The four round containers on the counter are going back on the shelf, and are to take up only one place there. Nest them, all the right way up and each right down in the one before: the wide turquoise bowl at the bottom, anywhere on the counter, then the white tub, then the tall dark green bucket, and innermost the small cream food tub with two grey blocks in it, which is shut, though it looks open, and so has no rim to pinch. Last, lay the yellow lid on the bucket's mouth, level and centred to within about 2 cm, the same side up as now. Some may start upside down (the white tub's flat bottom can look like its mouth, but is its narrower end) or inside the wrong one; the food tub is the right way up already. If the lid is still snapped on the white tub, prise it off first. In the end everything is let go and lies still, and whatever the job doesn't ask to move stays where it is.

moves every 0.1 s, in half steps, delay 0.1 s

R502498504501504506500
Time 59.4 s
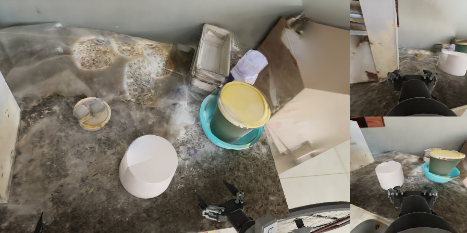C557 R575686301467555577591497541103e595644155 L445688281506532595600502493104e450636125

R506494509504508512500
R513490521505516525486e490508501
R520486528508522534486e491512503
R525484534510526543475
R529482539511530548482
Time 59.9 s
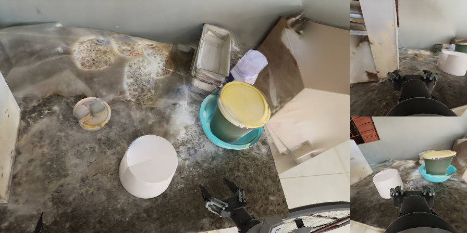C557 R577682307467542585594518528086e591647156 L445688281506532595600502493104e450636125

R532480543512532551475e465538513
R532480543510532553483e477528513
R531482540509532552475
R530478542512532551483
R527476542513530552476e467536521
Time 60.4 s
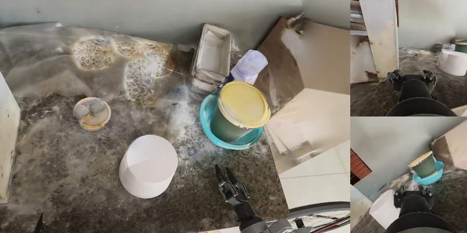C557 R586674318481516597578562505047e579659160 L445688281506532595600502493104e450636125

R529478543512530554484e483528522
R528482541509528552481
R528478541510530553489
R530474542510530553491e468536534
R527474542510528553500e485530533
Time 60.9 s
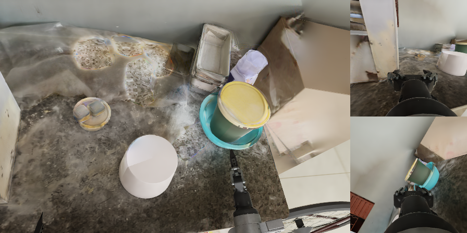C557 R594669327501504600544590496026e569668167 L445688281506532595600502493104e450636125

R522478539509524547500
R522478536510524546500
R519480529509520537500e496522531
R513480523508516532500e523510520
R506488516504508519500
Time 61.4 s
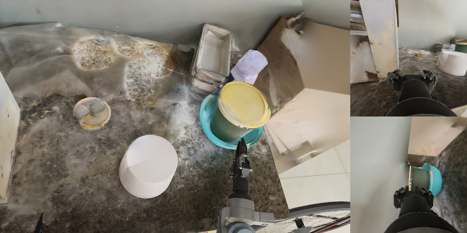C557 R600665336521501598506600498024e566674175 L445688281506532595600502493104e450636125

R501492513502504511500
R503496507e526496501
Re527494496
hold
hold
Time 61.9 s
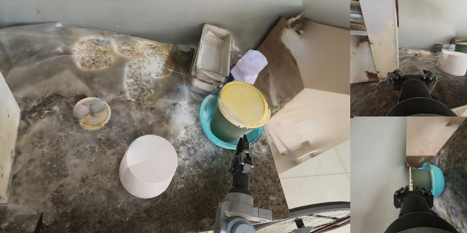C557 R600664337522501597503600499024e571675177 L445688281506532595600502493104e450636125

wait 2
R500498507
R500496514
R504494529e558500525
R507496541e577500532
R504498541
R504502534
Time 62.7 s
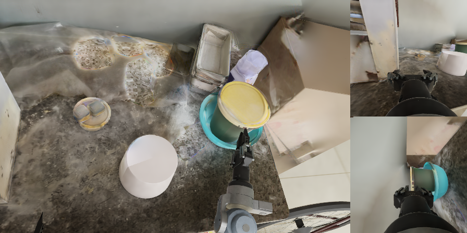C557 R601663344522501597503600499024e580675181 L445688281506532595600502493104e450636125

R506502523e546494521
R504500515e554486512
R498502506498500499476
R499504502500500500476
R500502500500500500485
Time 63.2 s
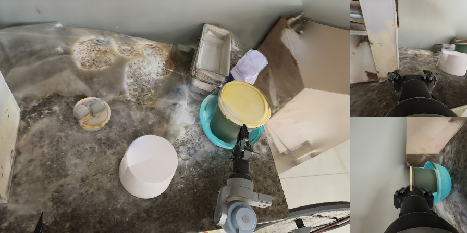C557 R602663347523501597503600499014e587674185 L445688281506532595600502493104e450636125

R500502500500500500486
R500500500500500500486
R500500500500500500486
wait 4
R500494500
R500490500
R500472500
R502458501e534488506
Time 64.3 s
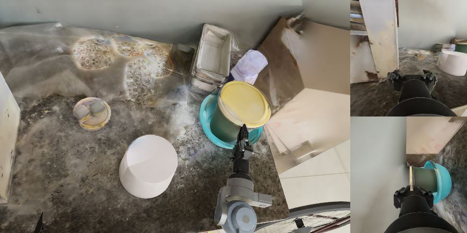C557 R602661347523501597502600498014e588674185 L445688281506532595600502493104e450636125

R501456503e539486507
R497468501
R496484499
R500490500
hold
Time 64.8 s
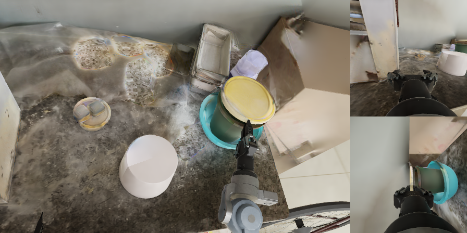C557 R601655347523501597502600499014e592673187 L445688281506532595600502493104e450636125

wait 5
R491500506
R484500513
R464500532500496500490
R454502544
R441500556501494498490
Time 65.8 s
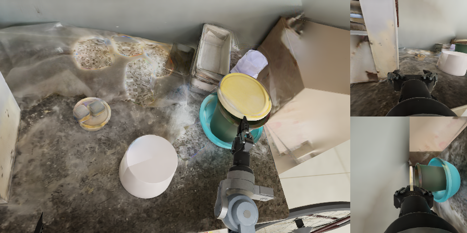C557 R596655352522501598503600499014e591675193 L445688281506532595600502493104e450636125

R432502565502494501490
R437504573
R440504575
R448508581
R456510584
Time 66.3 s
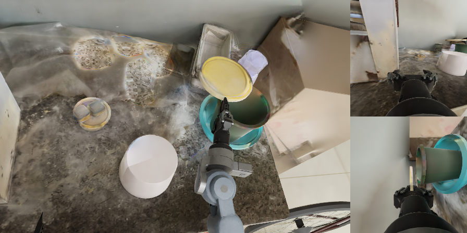C557 R581656370519500598502600500014e588681212 L445688281506532595600502493104e450636125

R472516589
R482518591498502499490
R499522588
R506526584
R513528567
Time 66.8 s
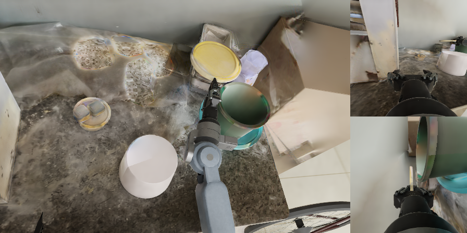C557 R578660393520500598503600499014e583682233 L445688281506532595600502493104e450636125

R512526554
R508520534497502501490e508492532
R506514521e512492522
R501504510
R501500506
